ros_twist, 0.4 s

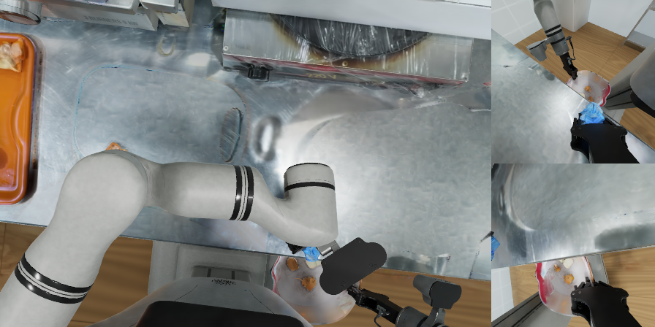R 10 -295 -62, 9 49 -87, -15 -86 -49, 4. L 136 -154 74, -32 -24 -92, -61 79 1, 37. Camera 278 15 808, -2 -4 -100, 12 -99 4

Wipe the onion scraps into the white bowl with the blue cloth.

right_twist: {linear: {x: 0.000, y: 0.000, z: 0.000}, angular: {x: 0.00, y: 0.00, z: 0.00}}
right_gripper: {position: 0.000}
left_twist: {linear: {x: 0.053, y: 0.102, z: -0.001}, angular: {x: 0.01, y: -0.02, z: 0.22}}
left_gripper: {position: 0.000}
